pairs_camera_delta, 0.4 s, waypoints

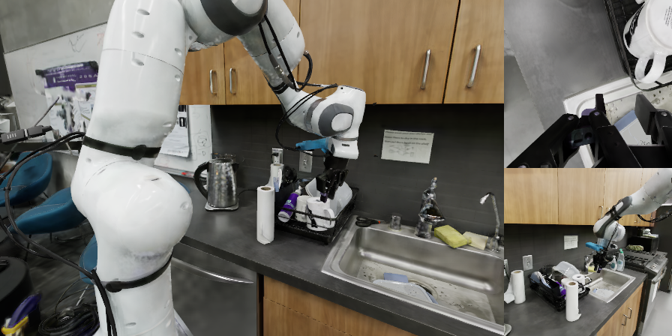R 244 94 837, -9 91 41, 78 -19 59, 37. Camera 516, -1 -97 -25

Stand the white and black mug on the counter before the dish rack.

position x=+27 y=+6 z=+68 rotation rx=-3.4 ry=+13.5 rz=+3.5 grip=-1
